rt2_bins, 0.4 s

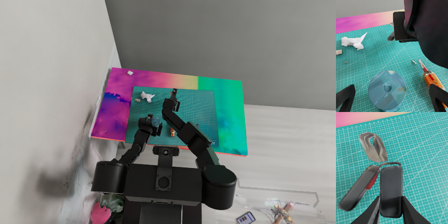R 595 -20 60, 59 -13 -79, -22 -97 0, 28. L 415 91 135, 85 -26 -46, -30 -95 -1, 94. Camera -159 -8 1228, 51 1 -86, 7 -100 2

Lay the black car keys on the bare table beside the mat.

0 122 109 133 128 128 129 215 128 128 128 128 128 128 10
